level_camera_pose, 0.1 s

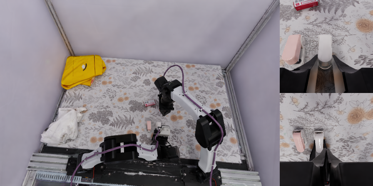R 152 884 397, 0 100 9, 100 0 -4, 3. L 127 969 327, 5 24 97, 100 6 -7, 27. Camera 987, 1 86 52, 100 -2 0
R538721349500600509600500496003 L532742332505524597600506493027

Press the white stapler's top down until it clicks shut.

R538721349500600508600500496003 L534742332507525597600502492015
